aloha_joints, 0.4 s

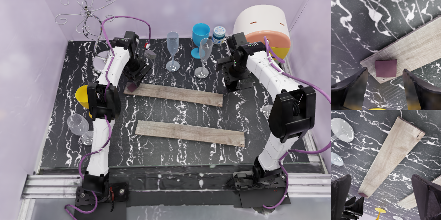R joints 10 101 87 -60 3 90, 386 -211 141, 29 -2 -96, -95 -16 -28, 91. L joints -16 149 144 -74 7 33, 492 165 46, 14 -18 -97, -75 -66 1, 54. Camera -174 47 962, 47 -1 -88, -8 -100 -3
[-0.279, 2.594, 2.509, -1.296, 0.125, 0.569, 0.60, 0.173, 1.768, 1.527, -1.041, 0.055, 1.578, 1.00]

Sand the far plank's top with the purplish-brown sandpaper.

[-0.281, 2.581, 2.483, -1.286, 0.124, 0.570, 0.58, 0.093, 1.822, 1.412, -1.095, -0.112, 1.849, 1.00]
